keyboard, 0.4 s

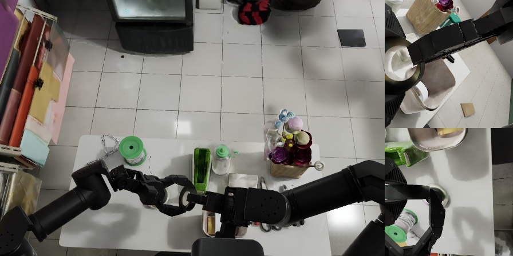R -11 1026 211, -49 83 26, -85 -52 9, 24. L -27 1066 220, 85 52 -9, -37 47 -80, 82. Camera 1262, -1 91 41, 100 2 0

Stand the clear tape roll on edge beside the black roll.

R> d8 f3 s5 q3 x14 L> a41 r6 w6 i1 j5 z26
